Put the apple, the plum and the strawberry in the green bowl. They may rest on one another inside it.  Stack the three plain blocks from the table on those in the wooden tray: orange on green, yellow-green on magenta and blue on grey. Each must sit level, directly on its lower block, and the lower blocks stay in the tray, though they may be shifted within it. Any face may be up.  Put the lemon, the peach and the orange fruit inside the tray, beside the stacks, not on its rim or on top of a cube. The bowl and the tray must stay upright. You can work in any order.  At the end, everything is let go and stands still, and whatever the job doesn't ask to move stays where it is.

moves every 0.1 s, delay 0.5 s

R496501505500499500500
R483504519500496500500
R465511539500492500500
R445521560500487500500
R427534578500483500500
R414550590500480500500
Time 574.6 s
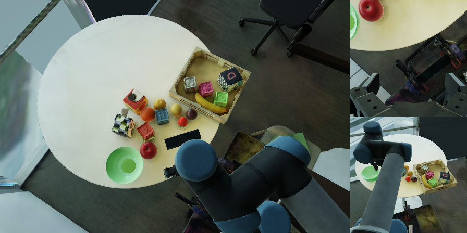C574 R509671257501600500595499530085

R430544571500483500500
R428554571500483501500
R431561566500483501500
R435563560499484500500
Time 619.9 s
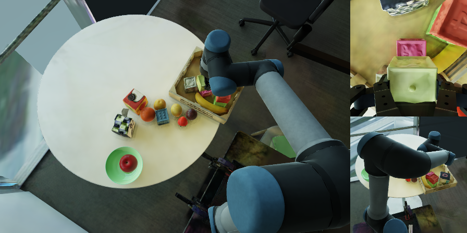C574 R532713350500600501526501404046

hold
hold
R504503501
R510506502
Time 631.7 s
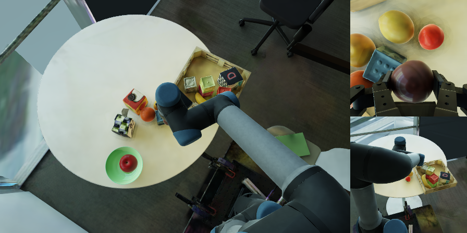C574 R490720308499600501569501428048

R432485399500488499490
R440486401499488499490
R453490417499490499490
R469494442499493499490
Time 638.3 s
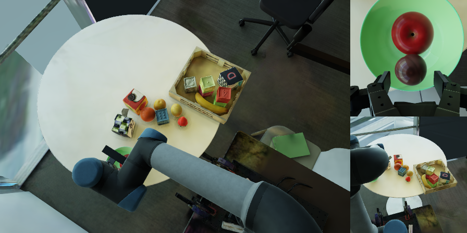C574 R442715253500600501586500449057

R569511585500487500500
R579512587500486500500
R586512586500485500500
R592513582500485500500
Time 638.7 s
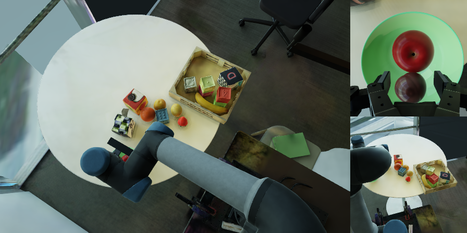C574 R447717261500600500588500452057

R594513575500485500500
R594512566500486500500
R591511557500487500500
R584510547501488500500
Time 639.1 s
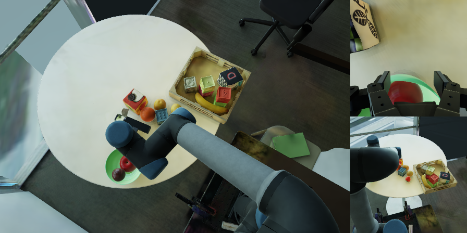C574 R462720281500600500592500462057

R575509537501489500500
R562508528501491500500
R546506519500493500500
R530503512500496500500
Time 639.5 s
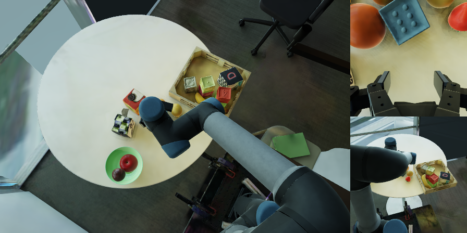C574 R484723300500600499596500473057

R518502507
R510500503
R505500502
R503500501
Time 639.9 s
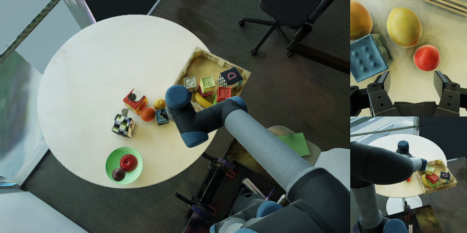C574 R502725310500600500598500483057

R502500500
hold
hold
hold
